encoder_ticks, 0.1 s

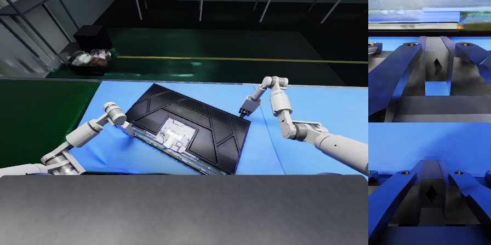R joints 133 -76 -67 -46 4 91 19, 655 -450 22, 1 0 -100, -44 -90 -1, 0. L joints 69 83 -62 -88 -18 100 -18, 481 377 20, 2 7 -100, -48 -87 -7, 0. Torso joints 65. Base. Camera 108 -1 841, 51 0 -86, 0 -100 0
3558,1188,1281,1529,2088,3079,2259,0,2828,2994,1344,1047,1839,3185,1843,0,65,0,0,2048

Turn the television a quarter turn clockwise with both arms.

3548,1188,1284,1515,2092,3087,2265,0,2817,2992,1344,1061,1834,3177,1854,0,65,0,0,2048
